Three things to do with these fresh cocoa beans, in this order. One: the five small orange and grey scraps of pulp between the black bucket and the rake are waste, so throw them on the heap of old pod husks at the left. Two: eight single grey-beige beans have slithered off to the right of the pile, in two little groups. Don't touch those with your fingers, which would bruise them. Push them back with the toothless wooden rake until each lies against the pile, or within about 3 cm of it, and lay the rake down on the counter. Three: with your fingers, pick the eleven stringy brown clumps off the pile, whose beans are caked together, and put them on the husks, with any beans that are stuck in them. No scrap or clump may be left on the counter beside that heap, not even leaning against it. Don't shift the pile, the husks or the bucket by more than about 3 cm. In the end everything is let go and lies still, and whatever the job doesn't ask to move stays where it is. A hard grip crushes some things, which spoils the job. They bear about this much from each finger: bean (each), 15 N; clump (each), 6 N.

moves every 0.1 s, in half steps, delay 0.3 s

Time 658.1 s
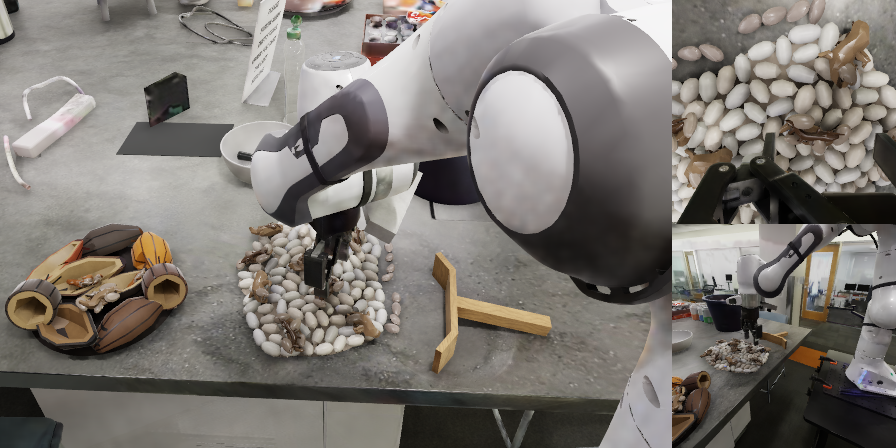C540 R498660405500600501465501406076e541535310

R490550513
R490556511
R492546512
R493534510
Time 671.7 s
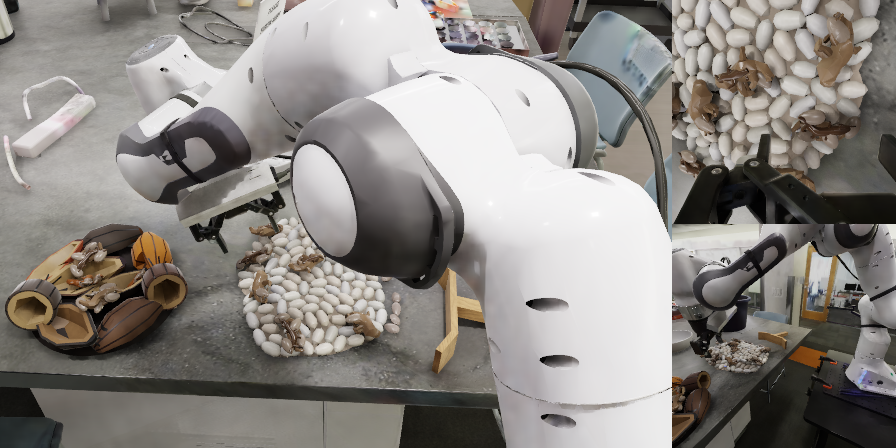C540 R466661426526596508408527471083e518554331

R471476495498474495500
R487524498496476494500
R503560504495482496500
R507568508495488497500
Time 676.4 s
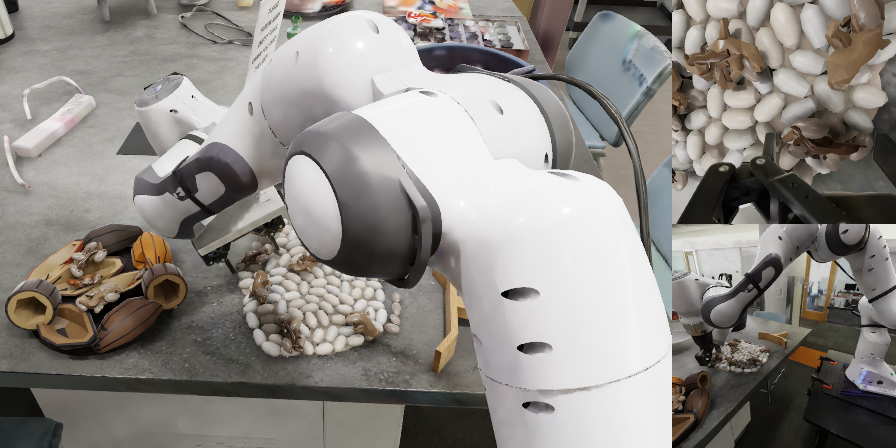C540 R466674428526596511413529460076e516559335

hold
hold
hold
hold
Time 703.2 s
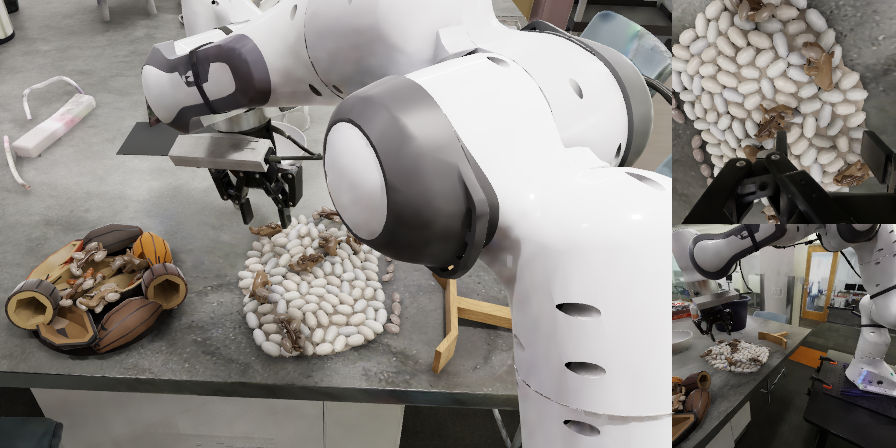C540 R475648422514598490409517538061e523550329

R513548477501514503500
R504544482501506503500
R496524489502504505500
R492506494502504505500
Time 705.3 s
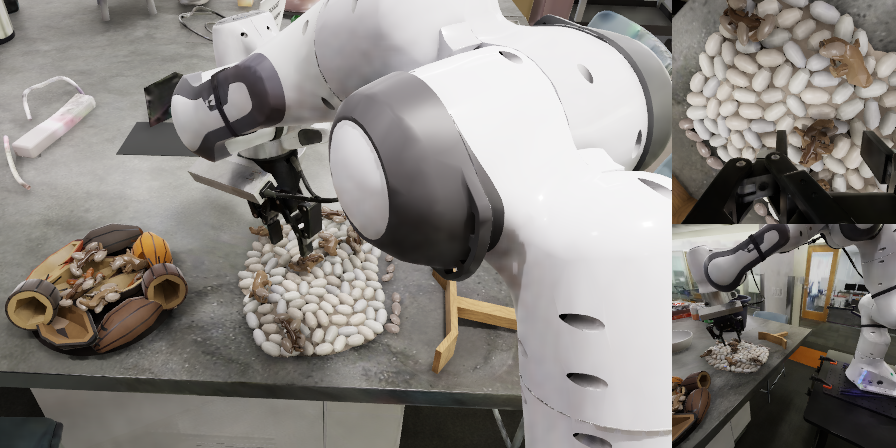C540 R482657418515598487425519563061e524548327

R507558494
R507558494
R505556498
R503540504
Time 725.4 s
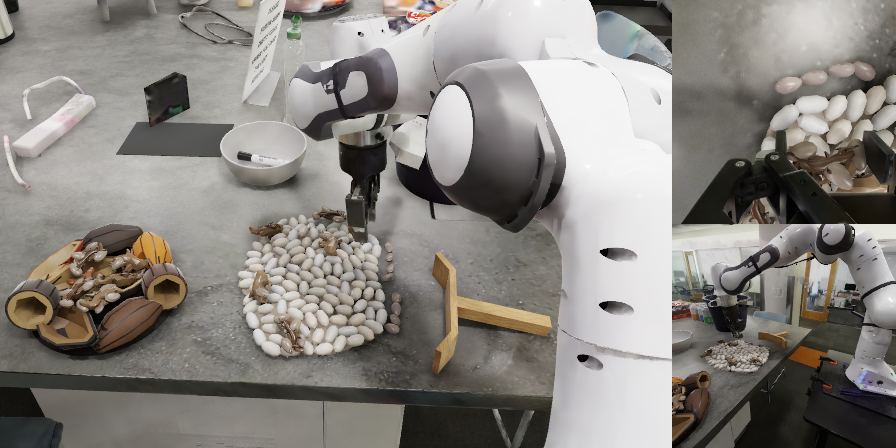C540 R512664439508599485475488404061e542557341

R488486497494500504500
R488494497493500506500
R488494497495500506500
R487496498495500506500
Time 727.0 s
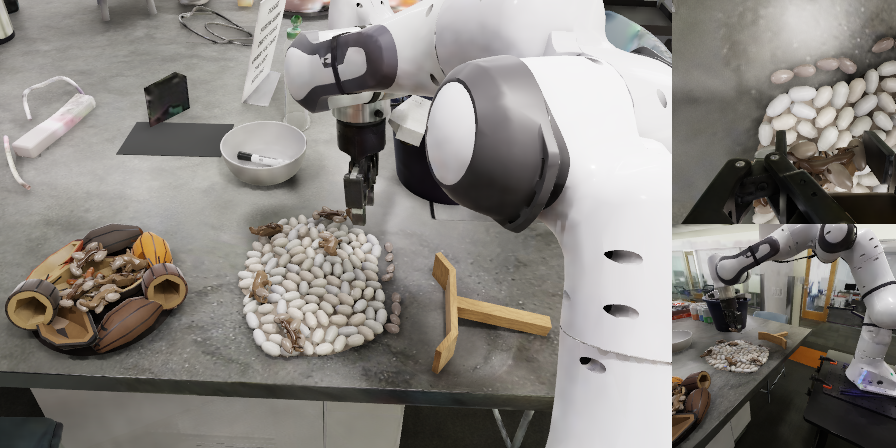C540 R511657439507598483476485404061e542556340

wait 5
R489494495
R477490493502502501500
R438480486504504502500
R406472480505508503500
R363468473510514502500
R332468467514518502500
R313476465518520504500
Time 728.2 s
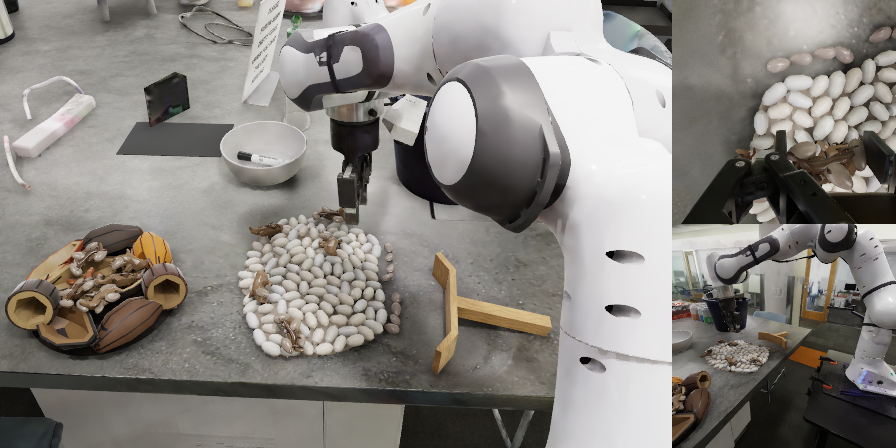C540 R506656438506598484477485404061e541556340

R310486463521520508500
R311496464520522509500
R318500465520524509500
R319504465518524509500
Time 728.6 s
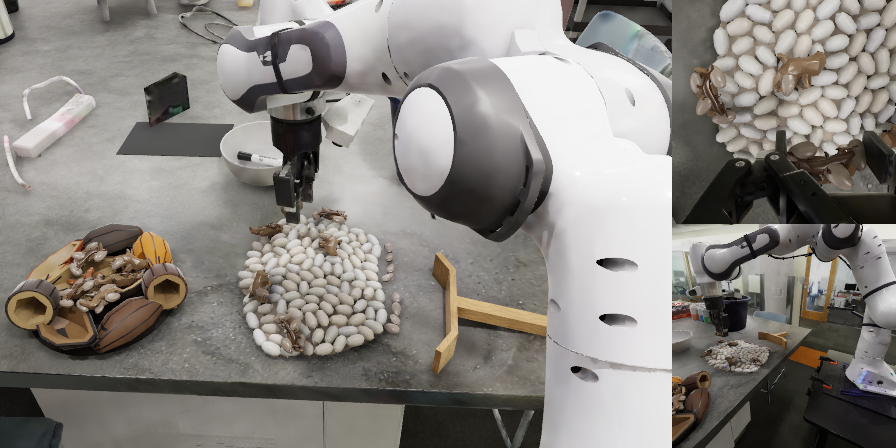C540 R481652434502599489472490405061e534555338

R316508468517524510500
R315510474519524511500
R314512481519522511500
R332512489518520509500
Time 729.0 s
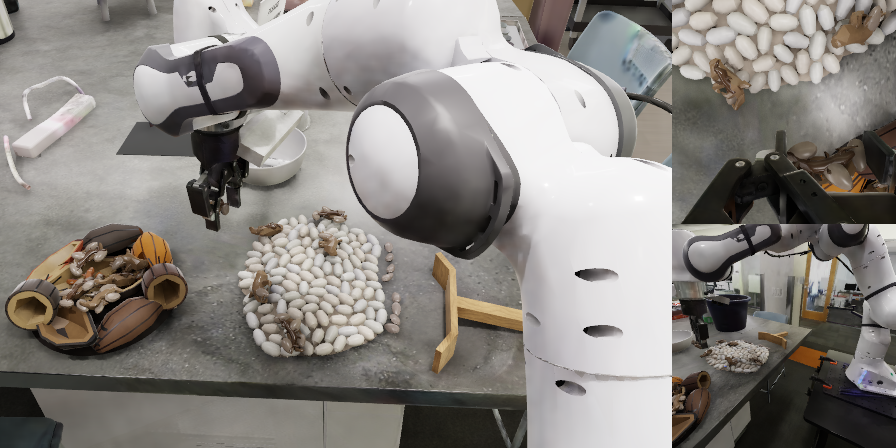C540 R452650427496600497464496407061e525555335

R347512496517520506500
R382520506515518505500
R409528514515516505500
R440544520512512503500
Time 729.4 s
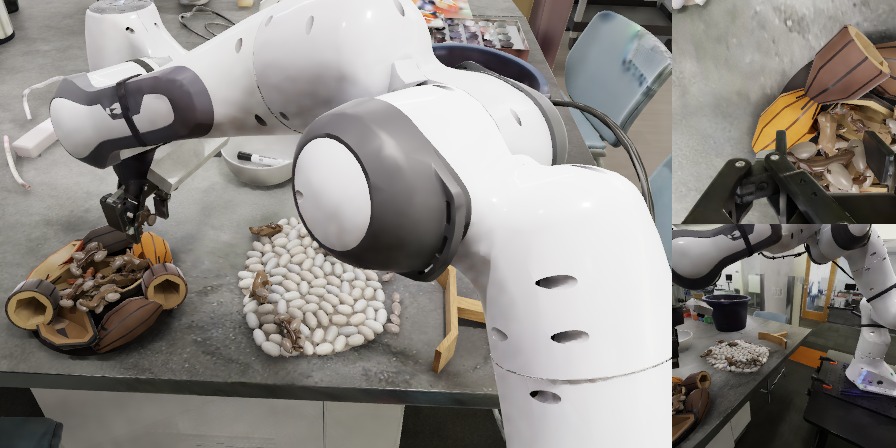C540 R425650419490599503456499410061e516559334

R458556522511508501500
R475556521509506500500
R482552520510506498500
R488536516510506498500
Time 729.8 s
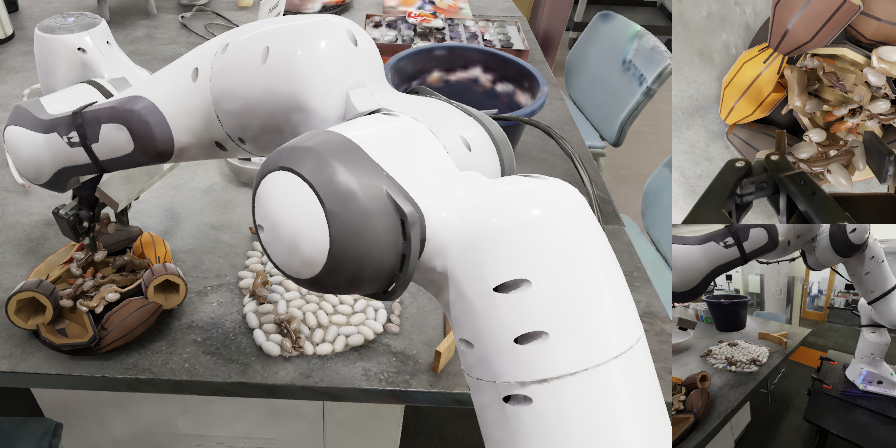C540 R412654418487599507452500412061e509564335

R489520515510504498500
R491508514508504497500
R491504514508504497500
R492504512508504497510
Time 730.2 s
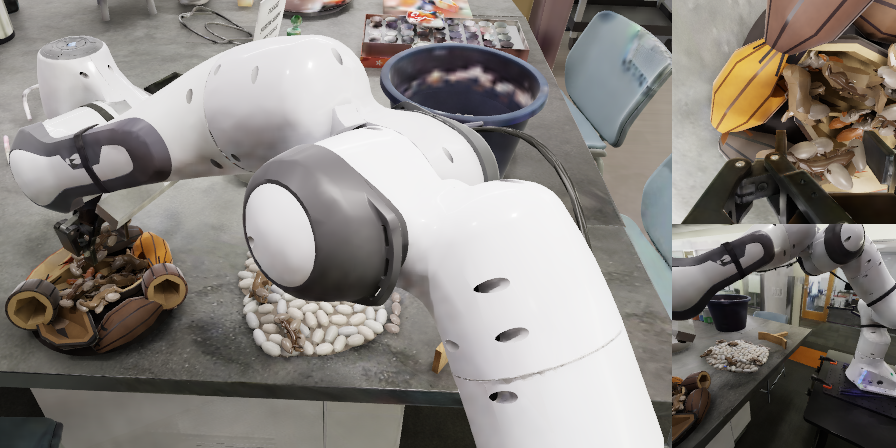C540 R410660419487599507451500413061e507568336

R493506510508504497510
R492508507505504498508
R495506506
R497504505
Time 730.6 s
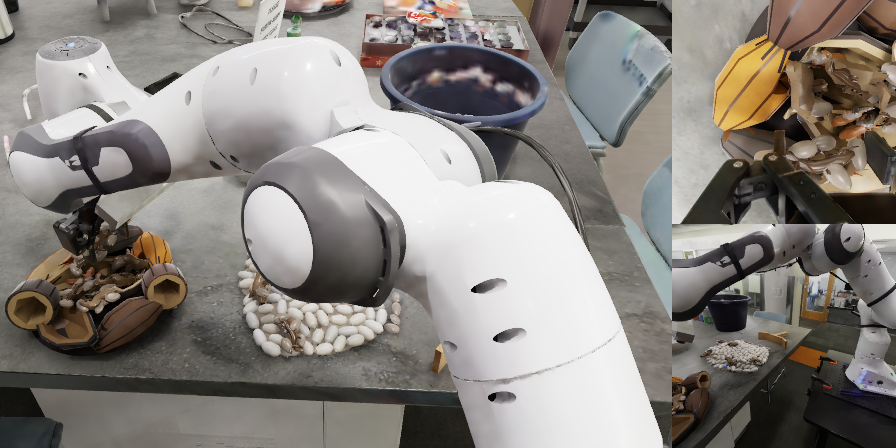C540 R410660419487599509451501413067e507568336

R500502504
hold
hold
hold
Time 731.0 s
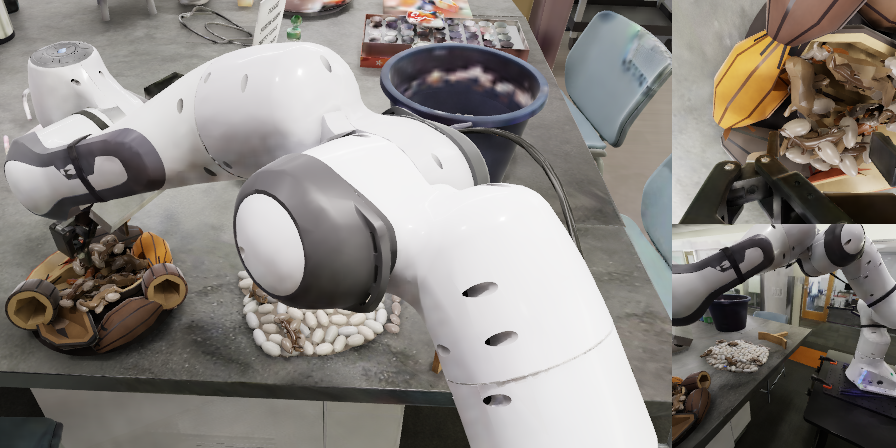C540 R409661420488599511450504414071e506569336

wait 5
R504484497
R504466495
R524440496
R545418495496504498500
R593424500489512499500
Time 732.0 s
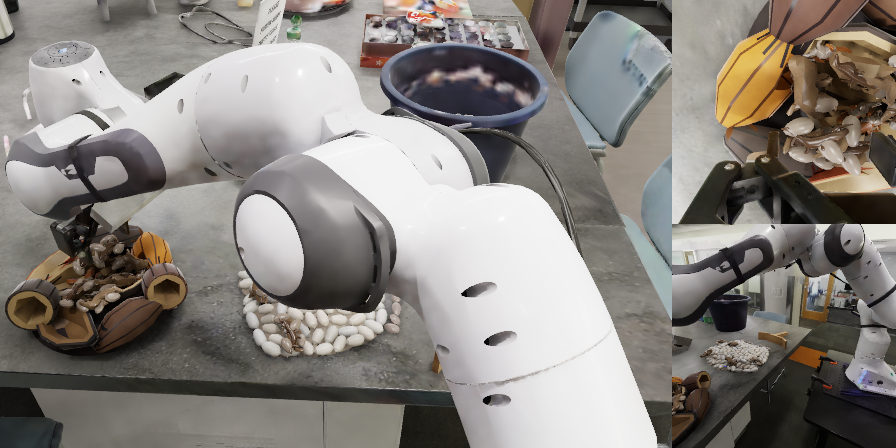C540 R409661421488599511449504414071e506569336

R635440500483518499500
R674464503477524498495
R695482499472528498495
R701490496472528498500
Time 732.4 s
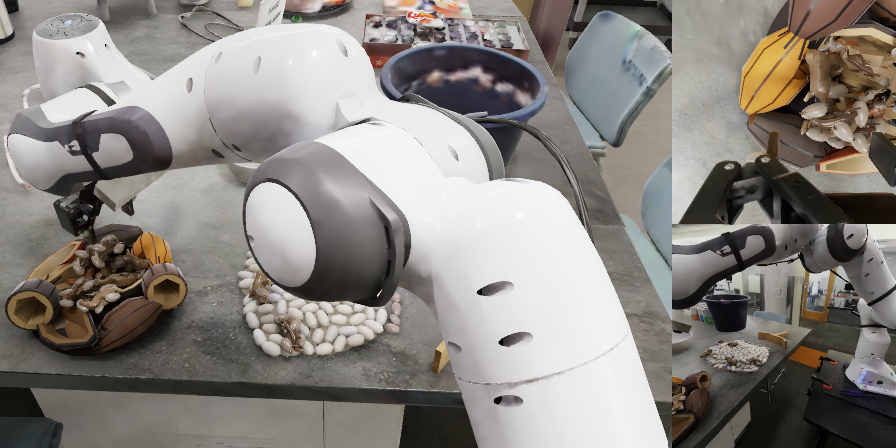C540 R414652424488598513446504416071e509565335

R699490490472526498500
R697488490472524498500
R693486490474524499500
R690484491474524499500
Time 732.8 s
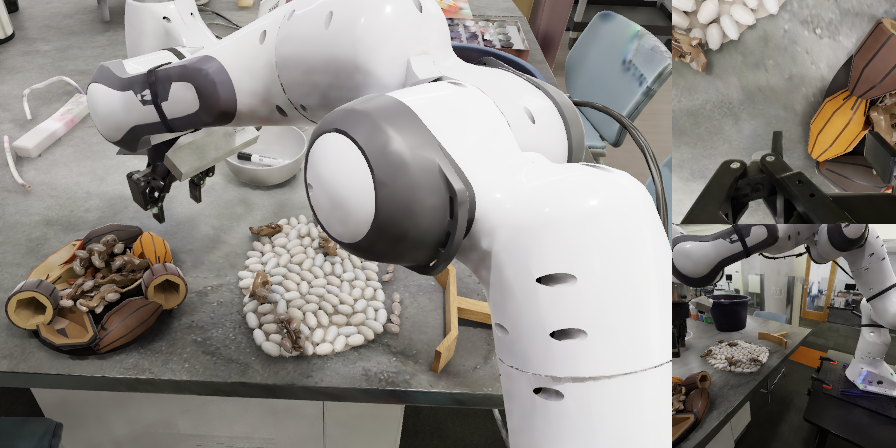C540 R440649431490599505433497426066e520557336

R687484493474526499500
R672484493477524498500
R658484493479522499500
R617492487482516500500
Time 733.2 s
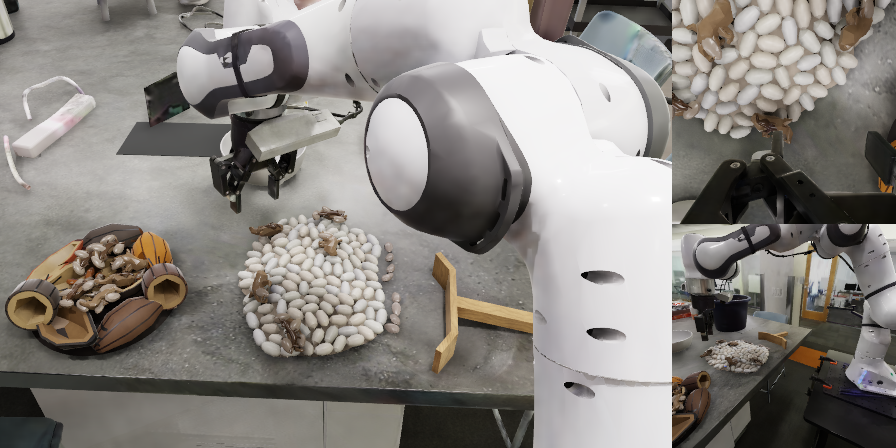C540 R470649435492600495421491439066e531553335

R584500482483512503500
R545524475487504505500
R518546471491500505500
R501554470493496506500
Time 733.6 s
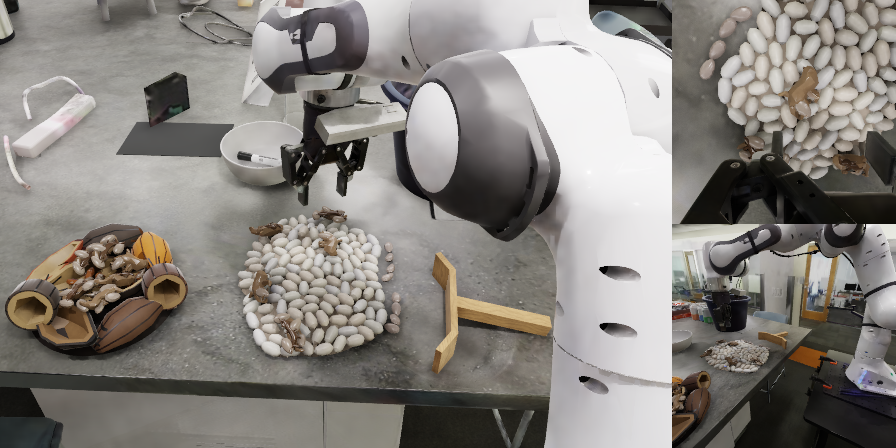C540 R495649438495599488413489452066e537552336

R492554474495496506500
R492536480497496507500
R493518488498496508500
R494504490499496506500
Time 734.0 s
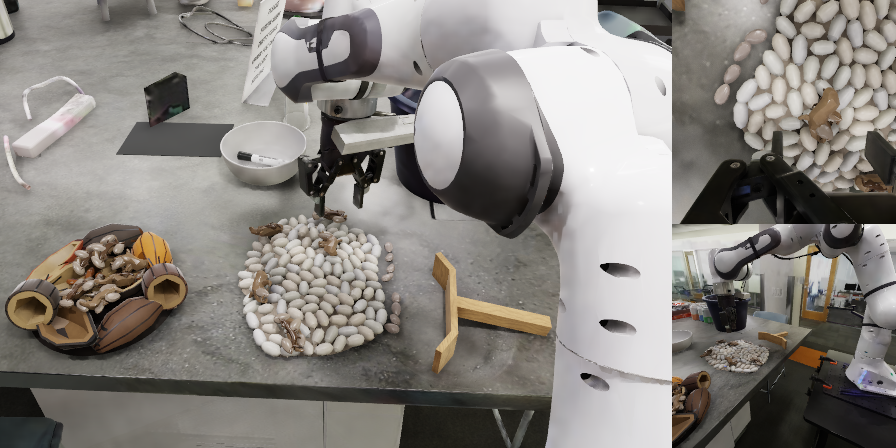C540 R500654436495599485412489454066e539552337

R494498490499496506500
R494498490499496506500
R494498490499496506500
R495498491499496506500
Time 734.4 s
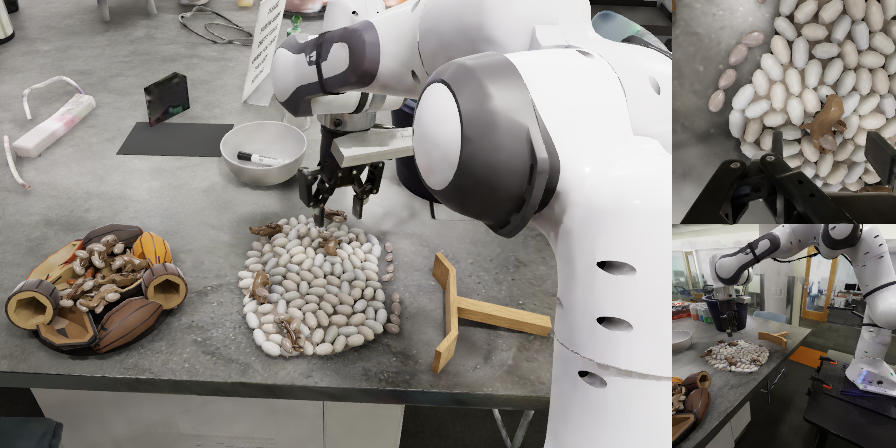C540 R500658436495599484412488454066e539553337

R498496490
R502496492
R503494493
R504494495
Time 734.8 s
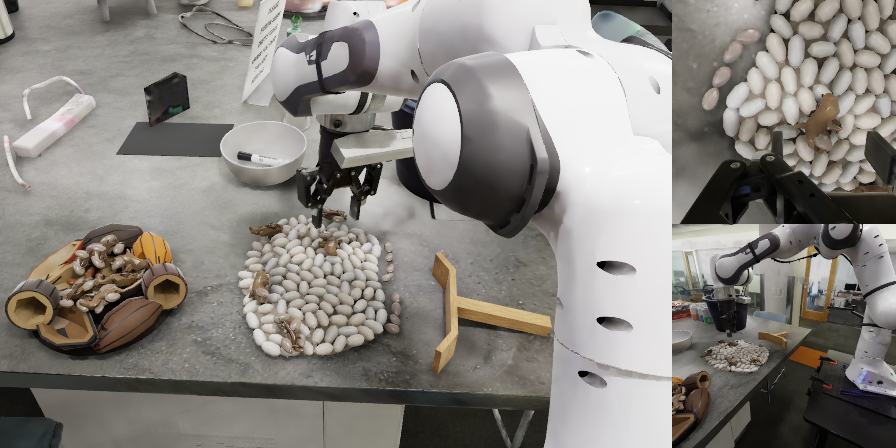C540 R499658435493598484413486453066e539553337

R504494497
hold
hold
hold
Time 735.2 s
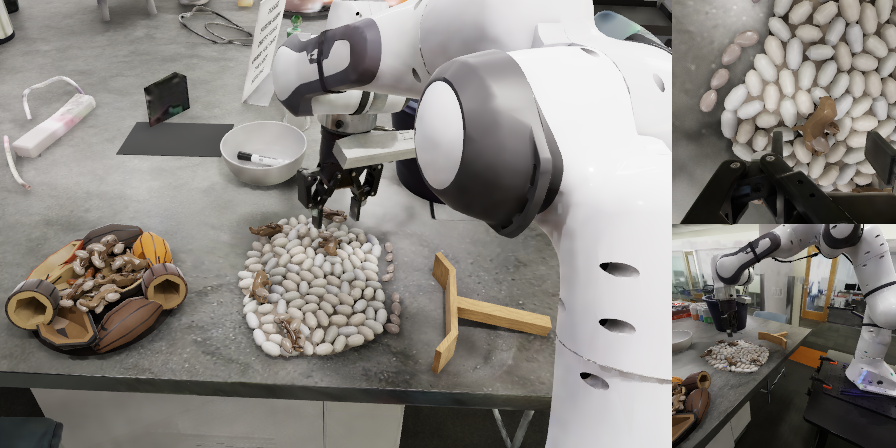C540 R499658434492598484413485453066e539552337

hold
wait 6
R497516501498500499488
R496528498498500499488
R495548496500502500490
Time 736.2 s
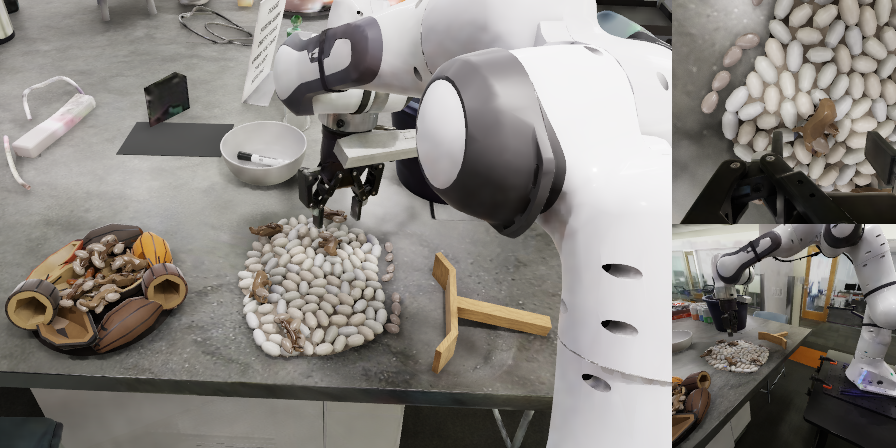C540 R499657434492598484413485453066e539552336

R494562495
R492564494
R492558494
R492538498
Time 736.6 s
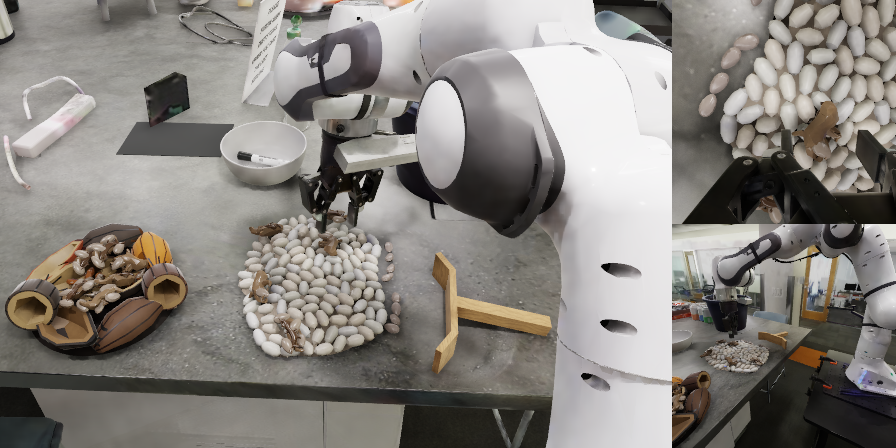C540 R499660433492598484413485453054e539552337

R493522501
R494510504
R494506504
R494506504
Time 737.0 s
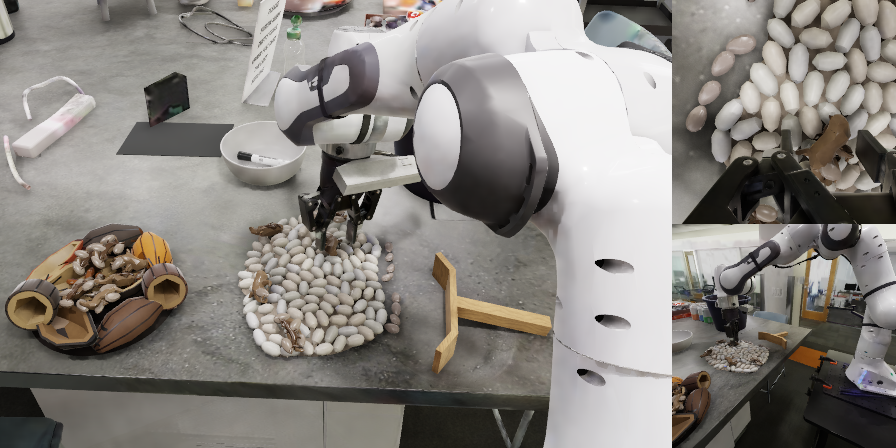C540 R499668432492598484413485453054e539553338

R494506504
R494506504
R494506504
R496504503
R498502504
R502500505
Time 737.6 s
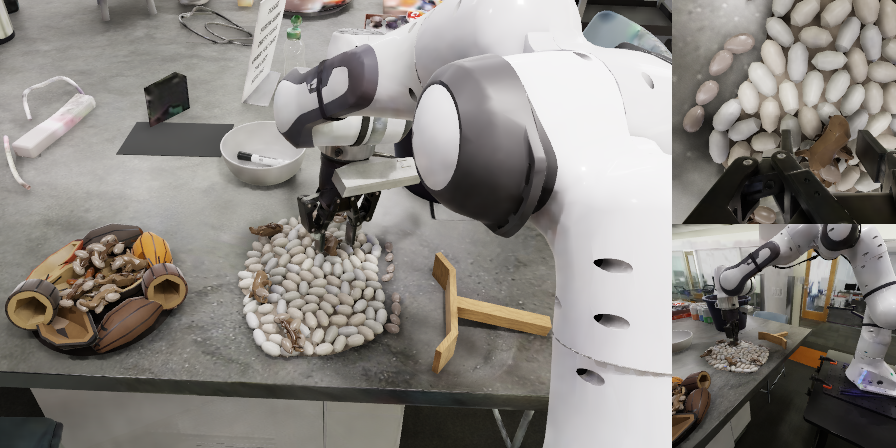C540 R498668432492598484413485453054e539554338

R502498505
R502498505
hold
hold
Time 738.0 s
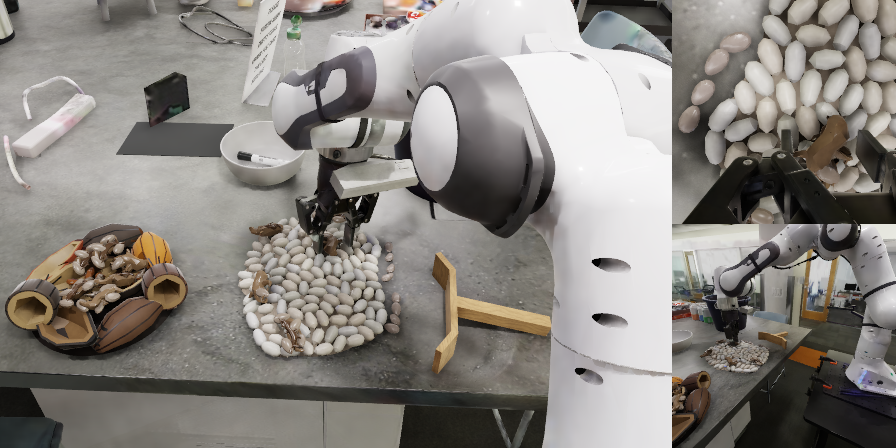C540 R498669432492598484413485453054e538554338

hold
hold
R504500497
R504500497
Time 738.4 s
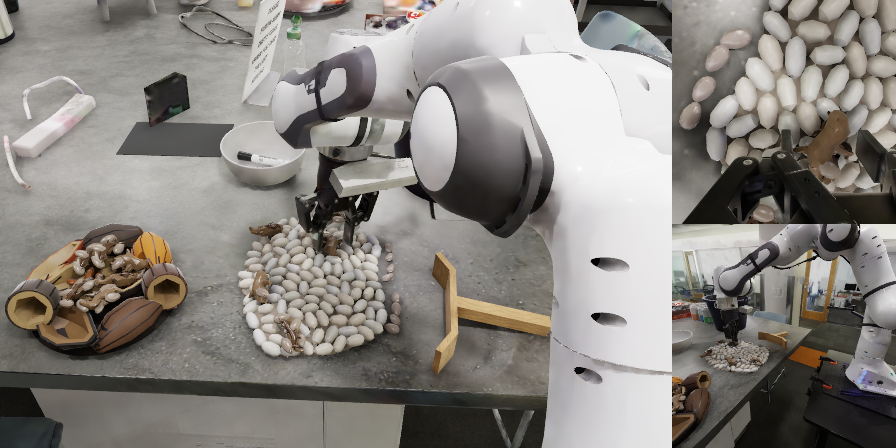C540 R498669433492598484413485454054e538554339

R504500497499500497490
R504500497498500499490
R502500496498500499492
hold
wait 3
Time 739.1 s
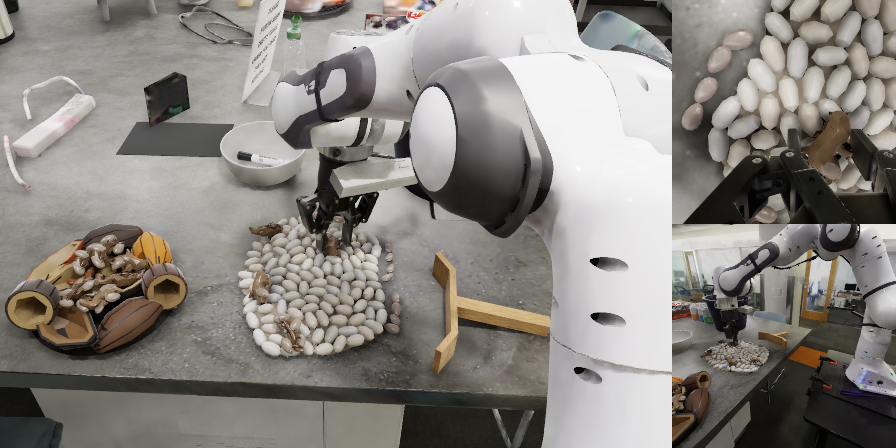C540 R498669433492598484413485454044e538554339

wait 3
R499490502
R501482503
R500458504
R501436507
R502424505
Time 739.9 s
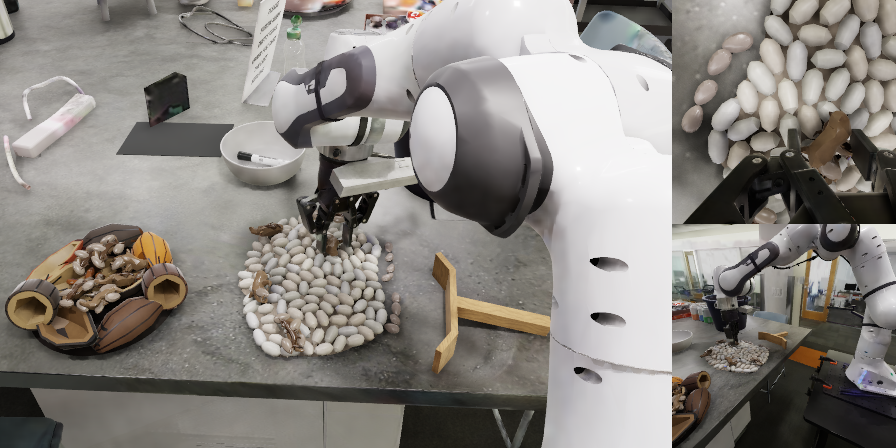C540 R498668432492598483413485454044e538554339

R503418504
R503430499
R503446495
R502466492
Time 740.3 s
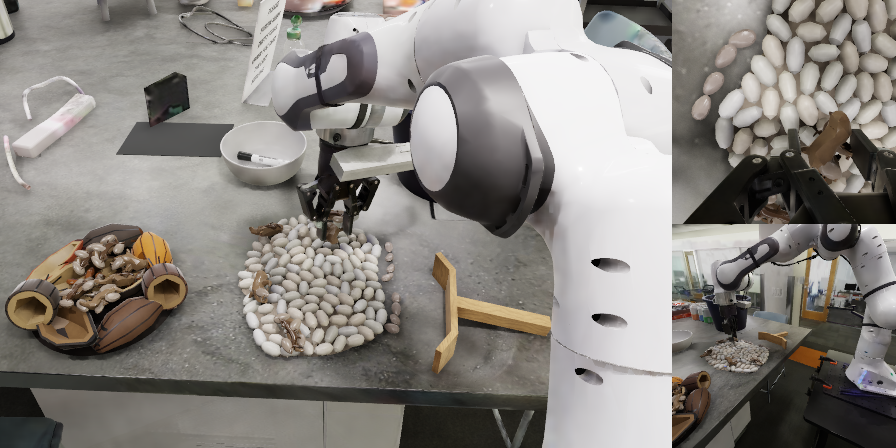C540 R498662434493598483413485454044e538554338

R500480491
R500486491
R500488491
R500488491
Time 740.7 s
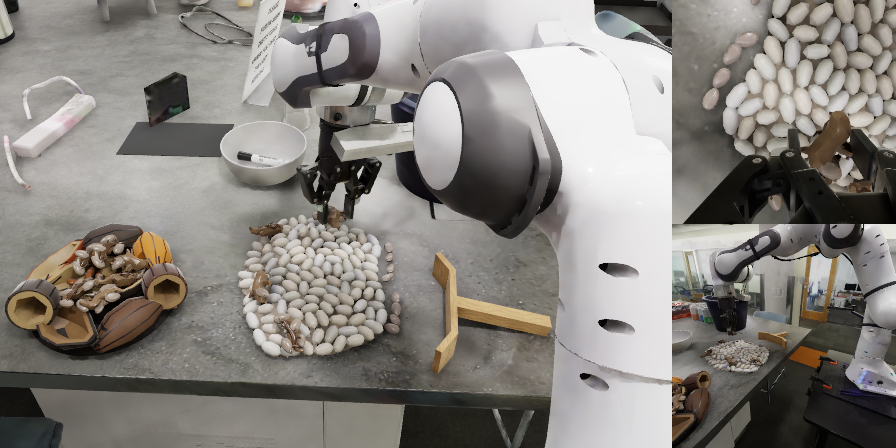C540 R499655435493598483413486454044e539552337

R499488493
R500488491
R500490491
R500494491
R500500491
R499502493
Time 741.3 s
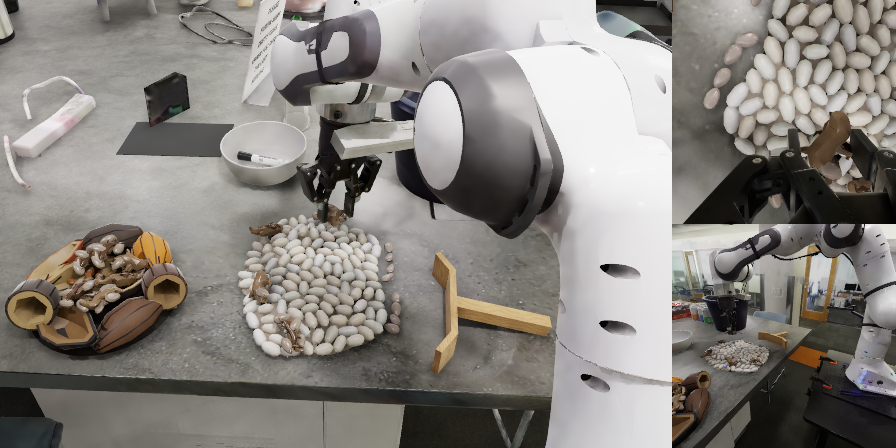C540 R499654435493598483413486454044e539552336

R497504496
R497502501
hold
R498500504
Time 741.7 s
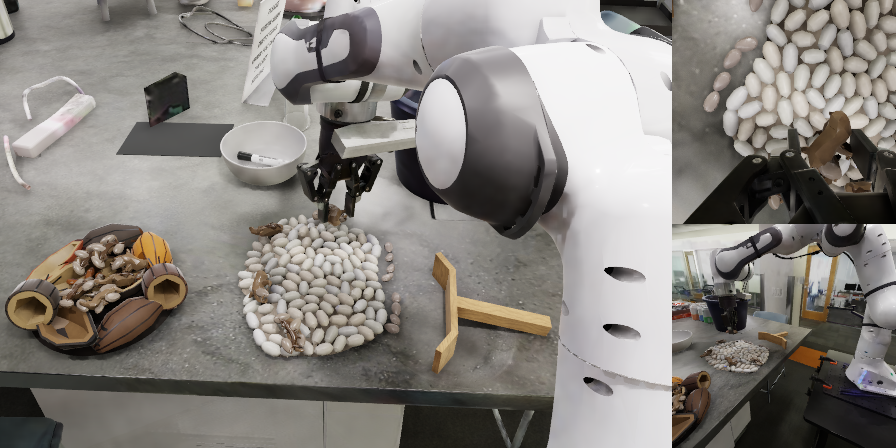C540 R499654434493598483413486454044e539551335

R498500504
R498500504
R498500504
R498500504
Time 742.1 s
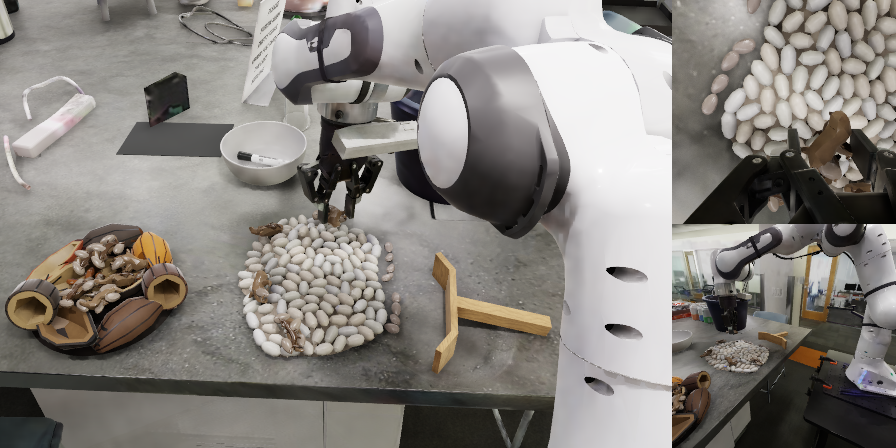C540 R499654433492598483412485454044e539551335

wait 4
R490498498502496501500
R478494496502492501500
R446484488504484502500
R420474482505476503500
R381470475511460505500
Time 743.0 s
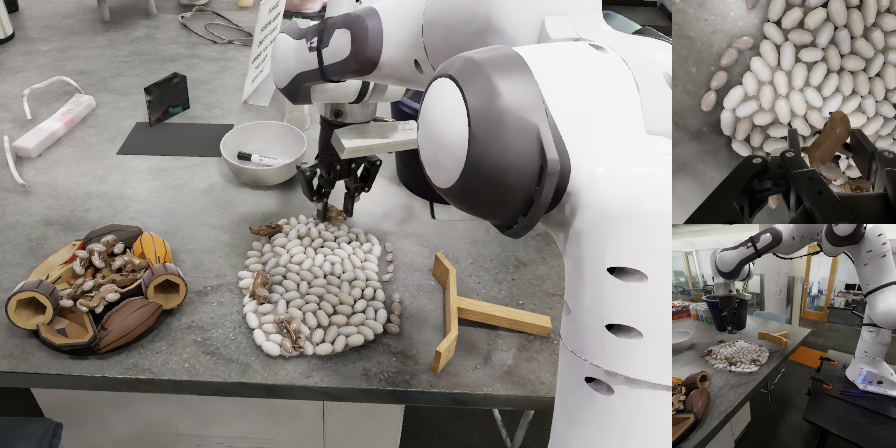C540 R498654434492598484413485454044e539551335

R353468470514448507500
R336478467519434507500
R332488467522426504500
R335498470525422503500
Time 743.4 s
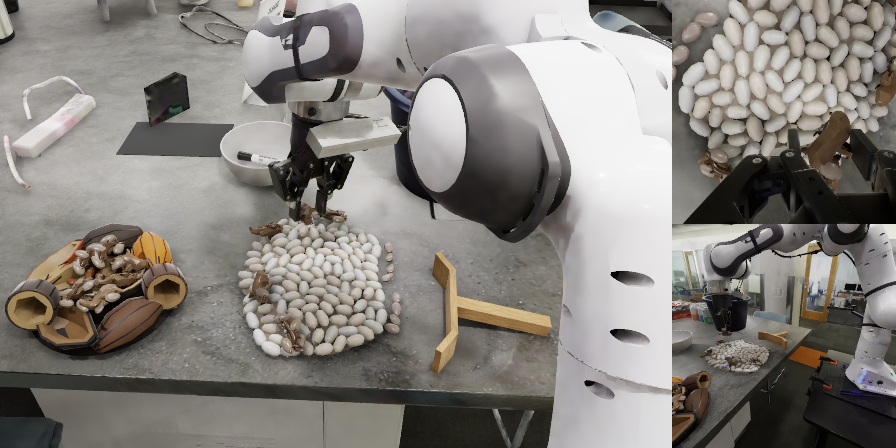C540 R484650431490598485419483443044e536550334

R337504476525422503500
R334512481526420501500
R332516487526420501500
R325516490527420499500
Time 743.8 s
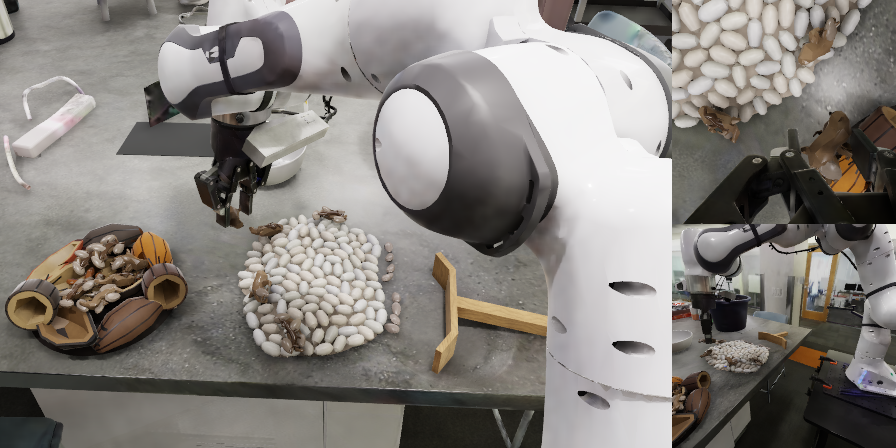C540 R457646423489599492445487418044e530550331

R322516493525420499500
R328516498525426499500
R335516504523430498500
R358520510521438497500
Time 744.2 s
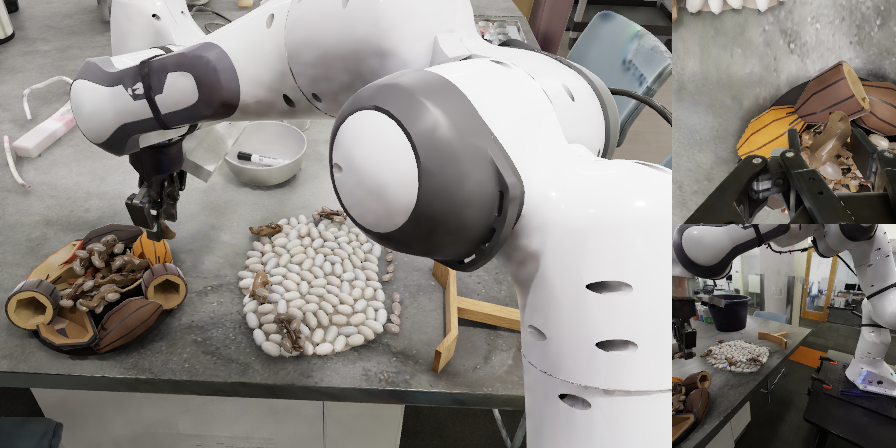C540 R431646415489599500482498402044e521553331

R379524513518446495500
R414532519513460495500
R439540522510470494500
R465554523507482494500
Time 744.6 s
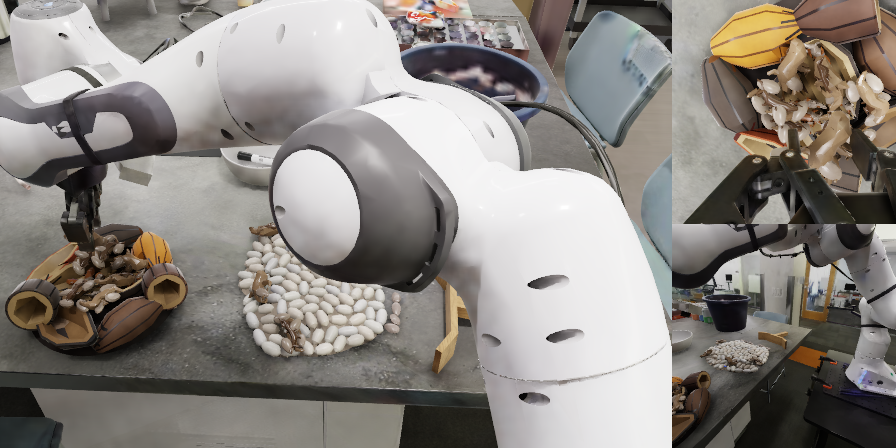C540 R407646410486599507516509402044e511561333

R478564523505488494500
R487562523503494493500
R491556524504496495500
R492540523506496496500
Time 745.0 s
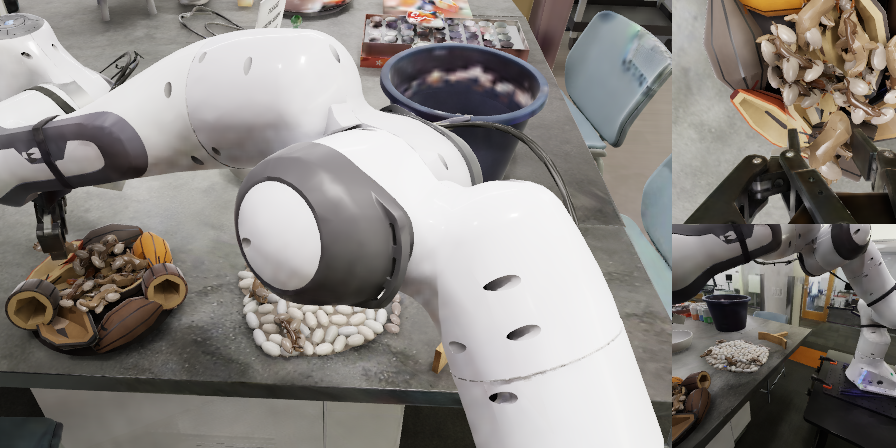C540 R398650409485599509529513405044e505567335

R493526523506496496500
R496518522506496496500
R496514522506496496500
R497514521506496496510
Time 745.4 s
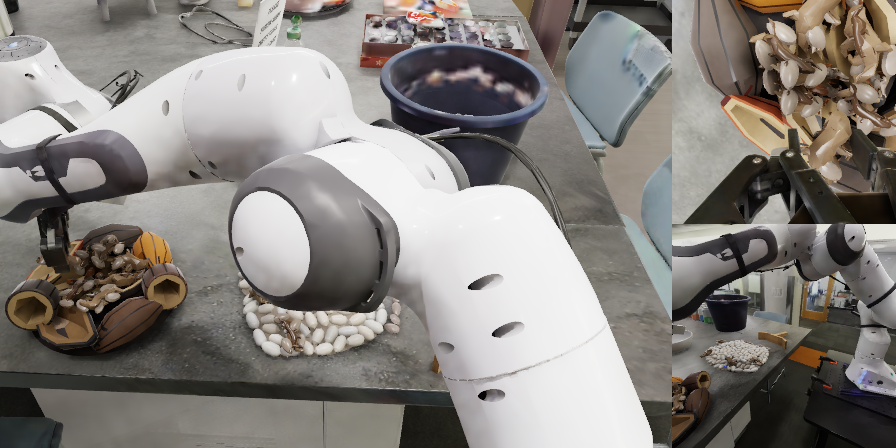C540 R397656410486599508530512405044e504571336

R497516521506496496510
R497516516504498495508
R497512512
R497508505
